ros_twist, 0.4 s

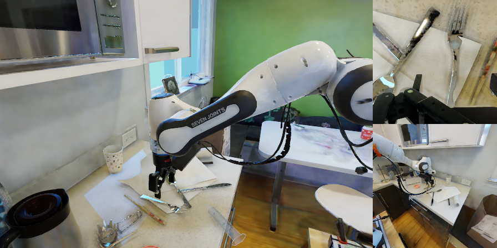R 660 8 69, 2 -2 -100, 3 100 -2, 87. Camera 331 530 556, 40 -84 -36, -91 -42 0

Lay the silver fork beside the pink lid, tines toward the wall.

twist: {linear: {x: 0.011, y: 0.001, z: -0.005}, angular: {x: -0.01, y: 0.00, z: -0.01}}
gripper: {position: 0.087}
